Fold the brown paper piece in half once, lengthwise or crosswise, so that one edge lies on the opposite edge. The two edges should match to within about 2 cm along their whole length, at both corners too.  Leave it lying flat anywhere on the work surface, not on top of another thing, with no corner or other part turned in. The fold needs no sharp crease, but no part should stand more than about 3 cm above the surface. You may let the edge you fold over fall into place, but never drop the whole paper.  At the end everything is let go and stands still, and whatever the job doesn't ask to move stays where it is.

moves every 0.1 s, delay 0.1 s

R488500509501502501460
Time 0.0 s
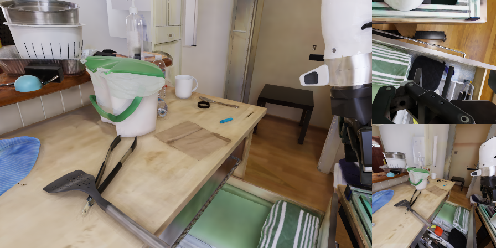C526 R582574344523595477467485407089e680480337

R476500518502503502460
R464500526504505503460
R457499533504506503464
R454499535505506502475
R464499528504504501485
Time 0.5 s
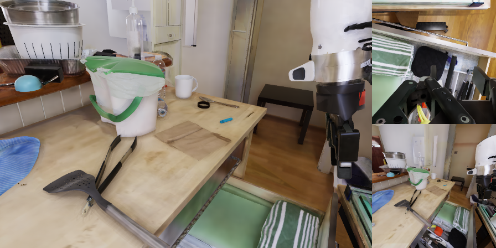C526 R574574349518596478464486408048e675477338

R463499528504504501495
R461499529504505502500
R457499533505506502500
R466499528504505501500
R465500528504505501500
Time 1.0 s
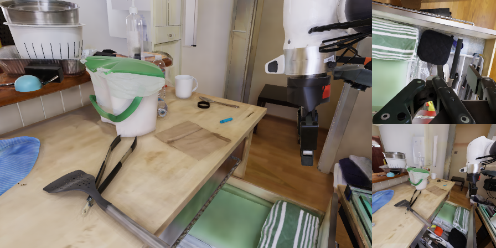C526 R562575358514597481459488409038e663473340

R462500530505506502500
R457500534506506503500
R466500527505505502500
R465501528504505501500
R462502530505506502500
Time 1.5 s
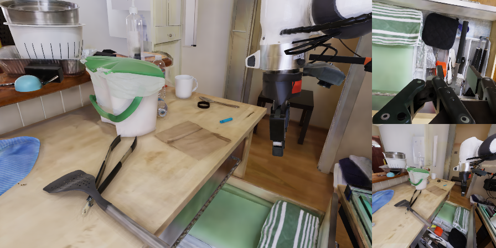C526 R551575367510598484455491411038e652470343

R457502534505507502500
R465501528504505502500
R464502529504505501500
R462503530505506502500
R457504534506506503500
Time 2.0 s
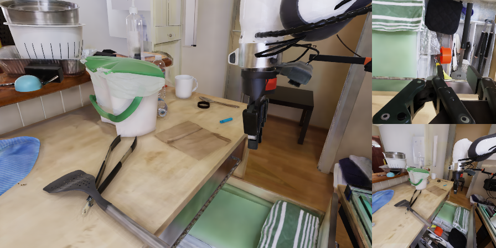C526 R538576376507599488450493414038e640470346

R466503527505505502500
R465505528505505502500
R462506530505506502500
R457507534505506503500
R466505528504505502500
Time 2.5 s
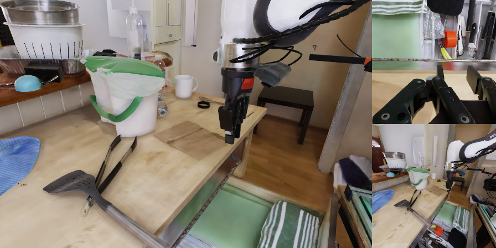C526 R527578385502600492445495416038e630470350

R465508529505505502500
R462509531505506502500
R458510533506507503500
R466508527505505502500
R465511528505505502500
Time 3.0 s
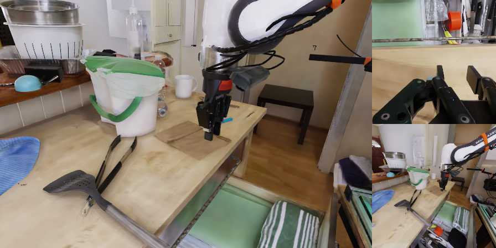C526 R517582393500600496441496419038e621473354

R463514529505506502500
R459516532505506503500
R468513527504505502500
R468517527505505502500
R470518526505505503500
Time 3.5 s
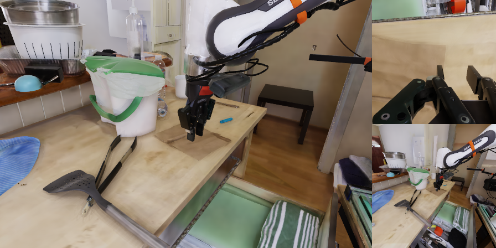C526 R506587401497600499437497422038e611476358

R470519524505505503500
R473518522505505503500
R477514519504504502500
R481511517504504502500
R484509514503503502500
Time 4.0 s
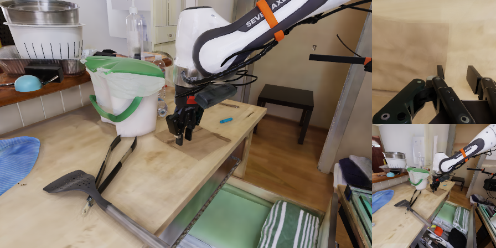C526 R498595407494600503434498425038e603481361

R486507513503503502500
R488507512503502501500
R489506511503502501500
R489506511503502501500
R489506511503503501500
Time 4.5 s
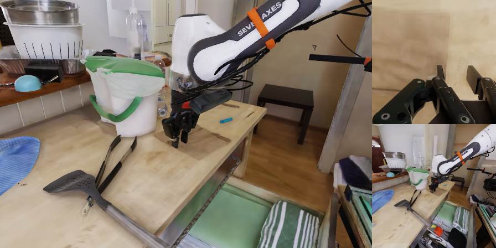C526 R496598409493600504432499426038e600483363

R490505510503502501500
R491503509503502501500
R493501508503502501500
R494499507503501501500
R494498507503501501500
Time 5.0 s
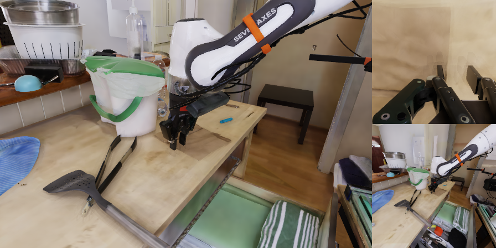C526 R495600410493600505432499427038e598484363

R494498507503501501500
R495498505
R497500503
R498500501
hold
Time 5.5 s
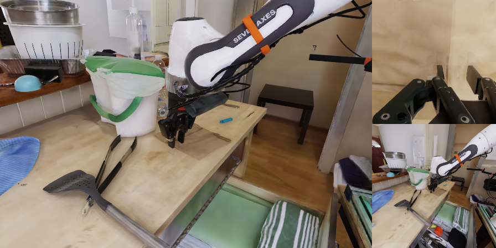C526 R494599412493599507431500428038e598484363

hold
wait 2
R503501500500501500500
R506503500500502500500
R508504500499503500500
R511506500499503500500
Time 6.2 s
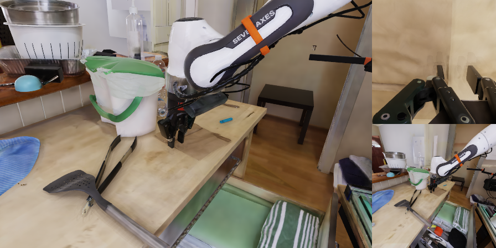C526 R494599412493599508430500429038e597484363

R513506499499503500500
R514506498499503500500
R512507497
R510508496
R508509496
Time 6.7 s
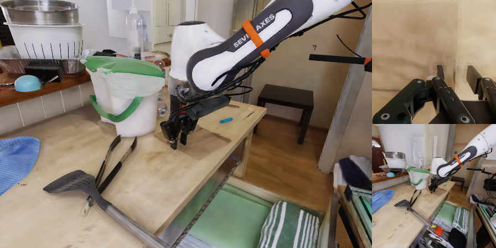C526 R496602413493599508428501431038e597485363

R507510496
R506511497
R506511497
R505511497
R505513497
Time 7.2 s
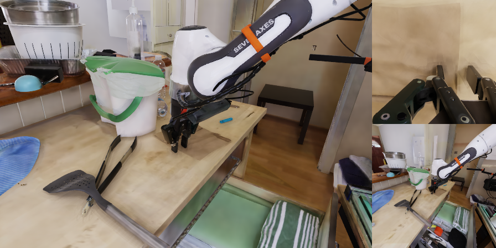C526 R496604413493599508428501431038e597485364

R505516497
R505518497
R500500500500500500500
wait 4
R501501500500500500462
R501500500500500500462
R501500499500500500466
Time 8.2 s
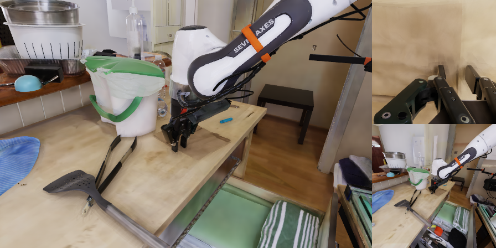C526 R496604414493599509428501431024e597485364

R501501497499500500476
R502502497499500499486
R503501499499500499491
R503500499499500499491
R503500499499500500491
R502490499494501504491
R500481499489501509491
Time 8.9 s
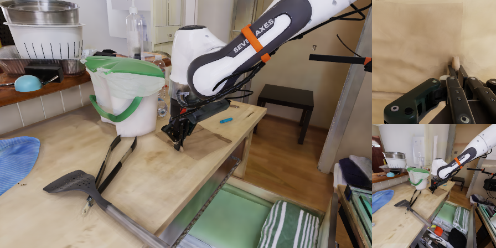C526 R495604413493599508428500431009e597485364

R501467502484500514491
R502454505482499519491
R508446509481498522491
R513443511481498523491
R520449514481498522491
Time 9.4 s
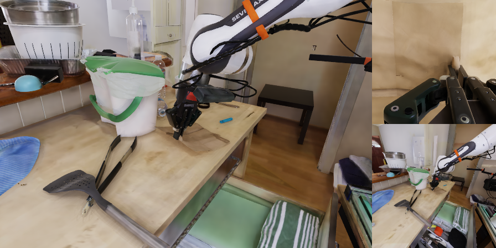C526 R495593417472595487429470437009e604482368

R525456515481497522491
R529466519481497521491
R531475522482497521491
R523482514488497516491
R523489516489498515491
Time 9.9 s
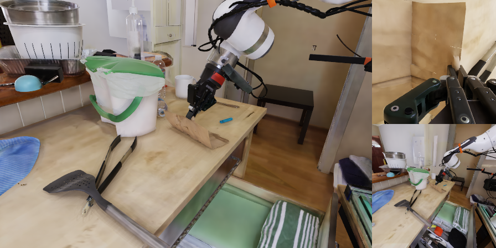C526 R506583427451580466439440447009e613479372

R523493516489498515491
R516494512492498512491
R519502519493499511491
R520508522494499511491
R513505515496498509491
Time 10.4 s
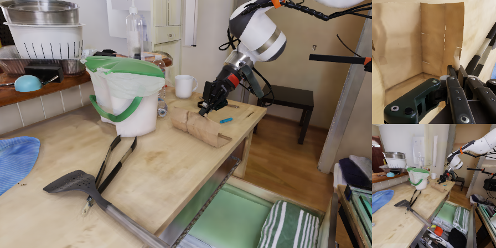C526 R515585433442570458447428454009e615480377

R513511516497499508491
R511514517498499507491
R508516516499499506519
R507517515499499505519
R506508515500499505524
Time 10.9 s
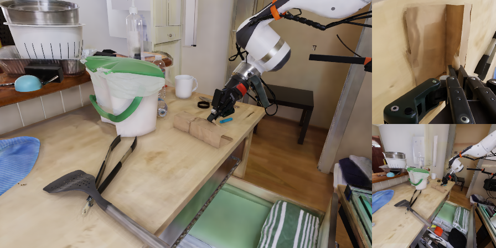C526 R523594438440566456449425457019e615483382

R505499517500498505514
R509481522502498503514
R514468527505499500510
R516453526510498495540
R517441522513498490540
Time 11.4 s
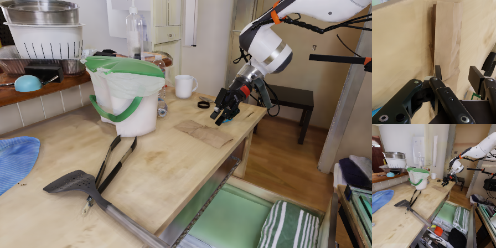C526 R527594445440568457449426455045e615484384

R513432513514499487540
R509428507515499486532
R504446501511500491522
R502466499507500495512
R503485500503500498500
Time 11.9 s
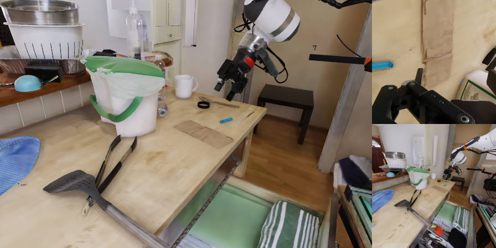C526 R530572449452581468440442444089e620478375

R505497502
R504499502
R503498501
R501497500
R500496499
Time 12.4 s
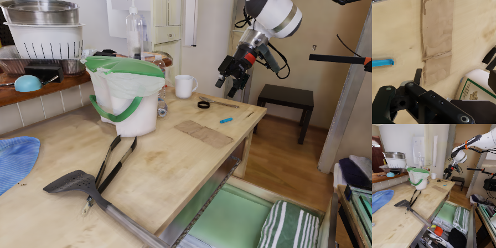C526 R531573450453582469440444444089e621477374

R499496499
R500496499
R500496500
R500496500
R500497500
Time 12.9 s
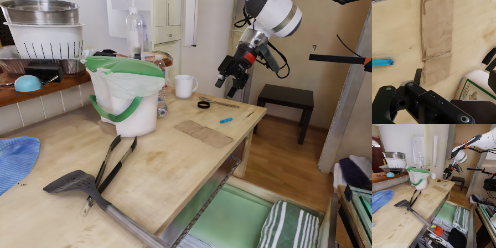C526 R531572450453582469440444443089e621477374

hold
hold
hold
hold
hold
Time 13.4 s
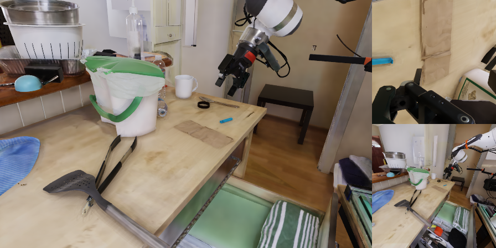C526 R531571450453582469440444443089e621477373

hold
hold
hold
hold
hold
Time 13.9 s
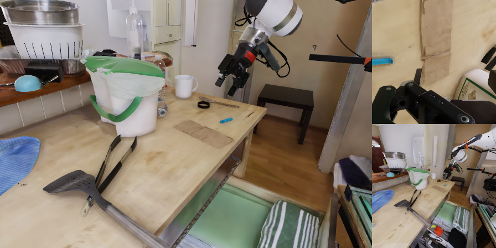C526 R531571450453582469440444443089e621477373

hold
hold
hold
hold
hold
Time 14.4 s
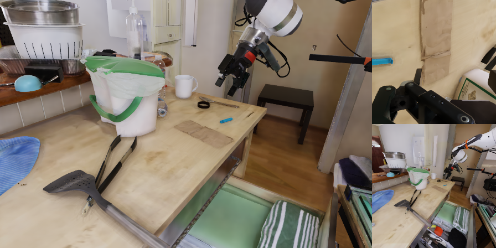C526 R531571450453582469440444443089e621477373

done
